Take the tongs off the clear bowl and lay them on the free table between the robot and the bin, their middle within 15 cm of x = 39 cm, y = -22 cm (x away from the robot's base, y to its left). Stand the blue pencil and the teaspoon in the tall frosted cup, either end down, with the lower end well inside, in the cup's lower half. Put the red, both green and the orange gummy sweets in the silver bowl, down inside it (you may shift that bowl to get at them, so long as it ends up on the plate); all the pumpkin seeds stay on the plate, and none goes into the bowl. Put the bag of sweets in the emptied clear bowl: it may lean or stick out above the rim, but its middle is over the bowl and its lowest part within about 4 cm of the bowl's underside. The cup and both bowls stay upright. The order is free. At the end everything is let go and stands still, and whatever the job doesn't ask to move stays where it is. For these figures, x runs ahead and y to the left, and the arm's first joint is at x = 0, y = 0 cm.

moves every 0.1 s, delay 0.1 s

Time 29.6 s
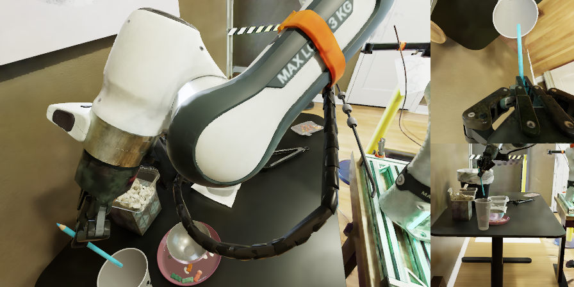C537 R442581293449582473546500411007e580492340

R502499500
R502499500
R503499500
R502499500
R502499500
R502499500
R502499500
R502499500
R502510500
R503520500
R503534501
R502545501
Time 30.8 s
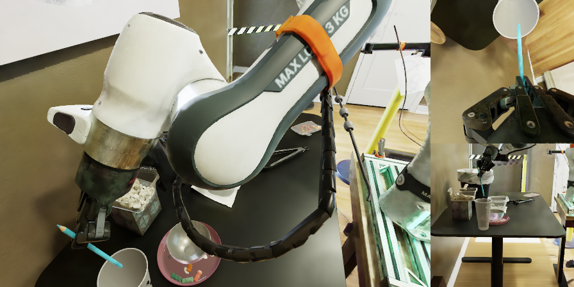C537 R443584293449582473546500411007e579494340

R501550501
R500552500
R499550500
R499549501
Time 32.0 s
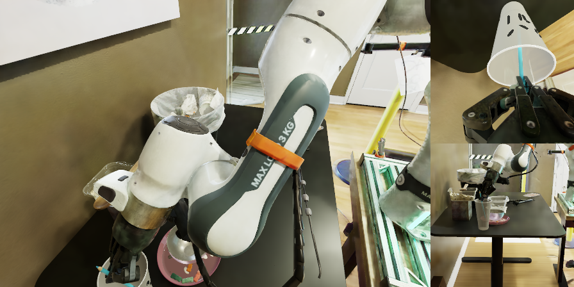C537 R444616294450582473546499411007e567506340

R498515502
R498513501
R497511501
R497509501
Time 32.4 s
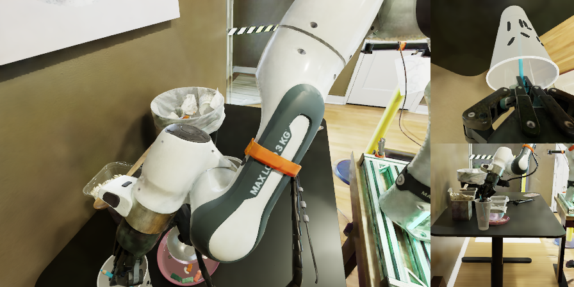C537 R445620294450582473546499411007e566508340

R497508501
R496508501
R496508502
R496509502
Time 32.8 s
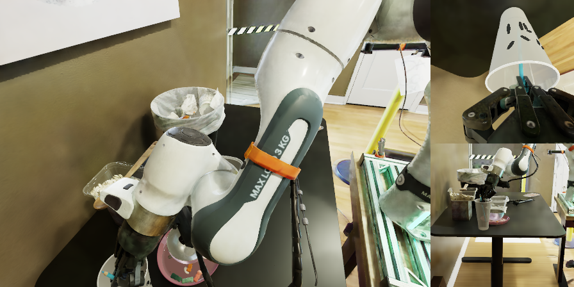C537 R445621294450582473546499411007e566509340

R496507501501500501514
R496506501501500501511
R496505501501500501511
R496504501
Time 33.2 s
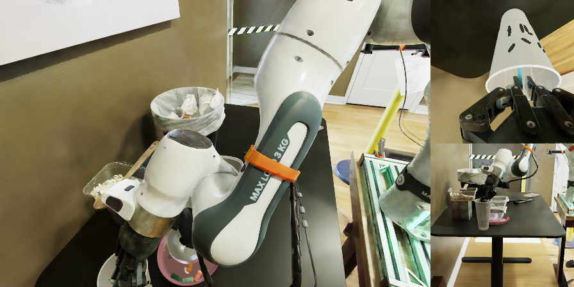C537 R445622294450582473546499411019e565509340

R496504501
R496504501
R496503500
R497502500
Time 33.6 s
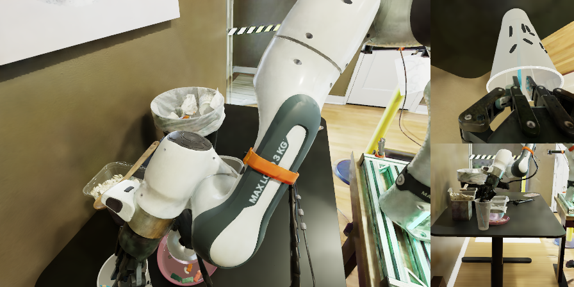C537 R444623294449582474546500411019e565510339

R499500500
hold
hold
hold
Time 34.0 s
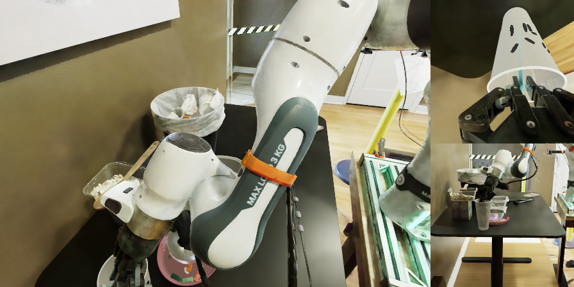C537 R444623294449582474546500411019e565510339

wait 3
R504487502
R508476503
R514463511501499499523
R522455518501500497523
R531464531503500492519
R537476541505500488510
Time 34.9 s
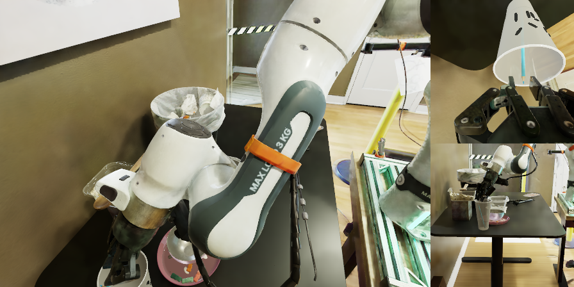C537 R443613297447581475545502411040e568505341

R540488547506500486500
R540496548506500486500
R539500548506500486500
R538501547506501486500
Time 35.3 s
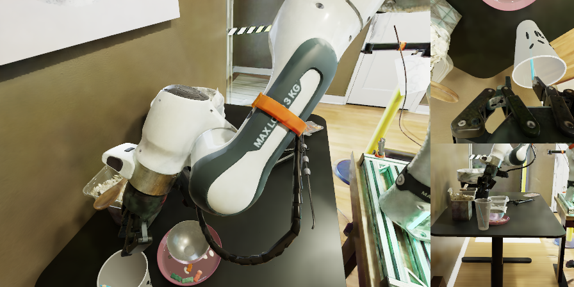C537 R450610311456587480544502410041e574498345

R537501547507501487500
R537500547507501487500
R537500546507500487500
R536501546506501487500
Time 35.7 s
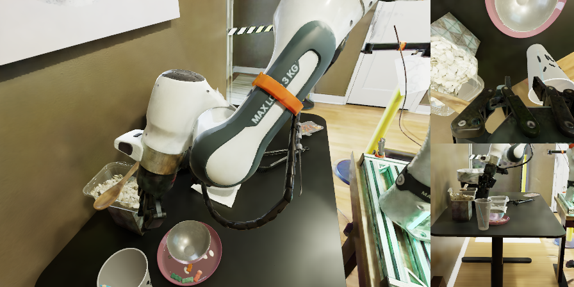C537 R455612323464592486543503410041e577495347

R536502546506501487500
R535503546506501487500
R535504545506500487500
R535505544505500488500
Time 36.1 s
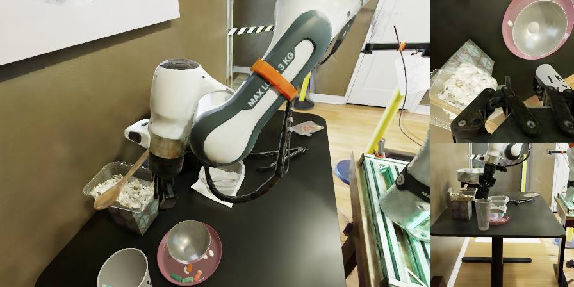C537 R462614339475597493542504409041e579494350

R534506544505500488500
R533507543505501489500
R533508543504501489500
R532509541504501490500
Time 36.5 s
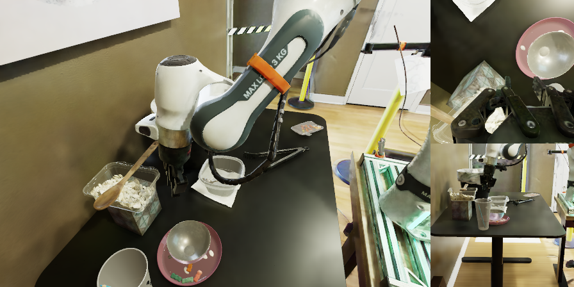C537 R467617351483598498542505409041e580493352

R532511541503500490500
R532513541503500490500
R531515540503500490500
R529516538503500491500
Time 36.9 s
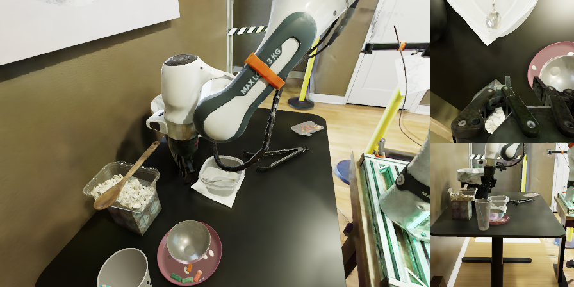C537 R473620364490599502541506409041e580494354

R522513526502500493500
R520513522501500493500
R519512519501500493500
R518511519501500494500
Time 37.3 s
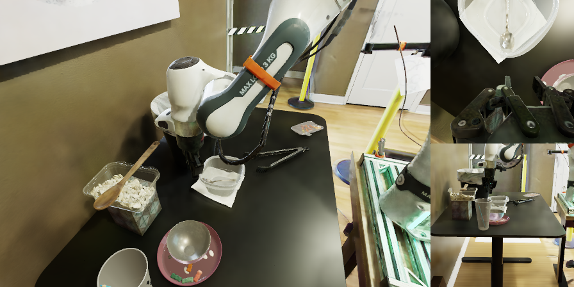C537 R478624374495600506541507409041e579494357

R516510517500500494500
R515508514500500495500
R513507512500500495500
R512506510500500495500
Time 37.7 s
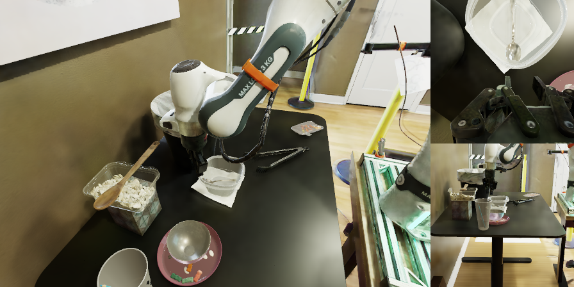C537 R481627379498600507541508409041e579495358

R511505508500500495500
R511505508500500496500
R510505508500500496500
R510505508499500496500
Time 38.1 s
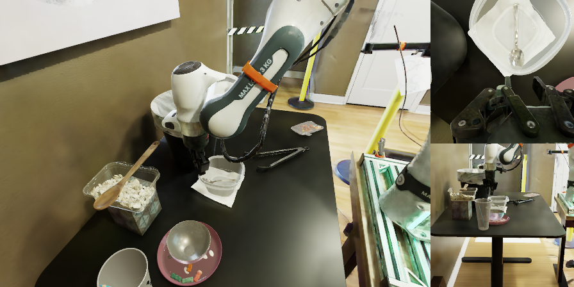C537 R482628381499600508541508409041e578496359

R509504506499500496500
R508503504499500496500
R506502502499500497500
R506501501499500497500
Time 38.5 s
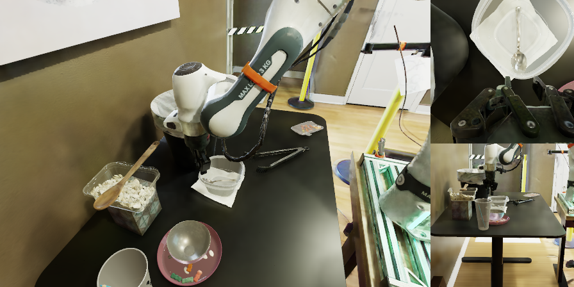C537 R483629383500600509541508409041e578496359

R506501500499500497500
R506501500499500497500
R504500500
R502500500
